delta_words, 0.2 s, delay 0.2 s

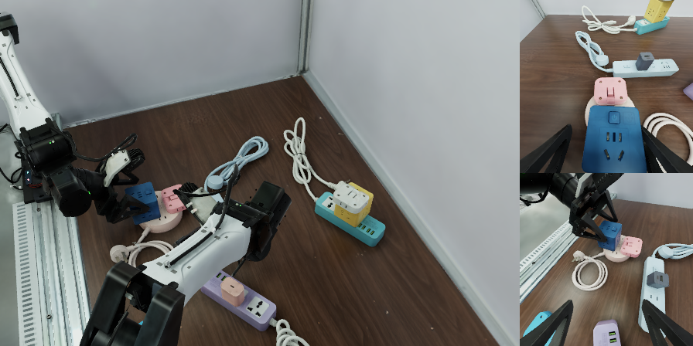R -118 774 566, -61 59 53, 69 7 72, 88. L -259 815 703, 72 62 32, 40 1 -92, 86. Camera 896, 0 73 69, 100 0 0

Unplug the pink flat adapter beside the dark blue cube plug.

R up 1 tipaway 0 open 1 L right 10 down 9 near 7 cw 1 tipright 1 close 1
